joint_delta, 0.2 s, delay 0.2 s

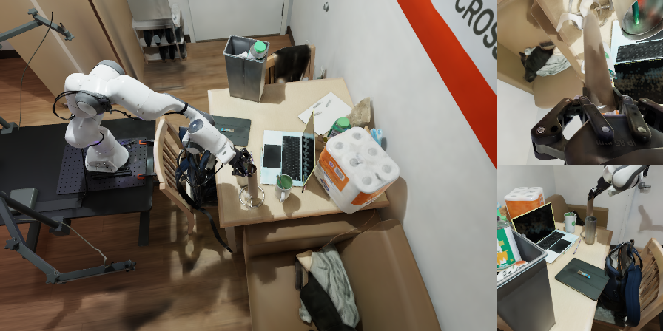R joints -16 21 -6 -114 4 176 -4, 702 -289 294, 60 -26 -76, 40 92 0, 43. Camera 608 -884 1504, 6 46 -89, 99 -13 1

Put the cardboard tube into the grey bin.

R521415476554470352524459
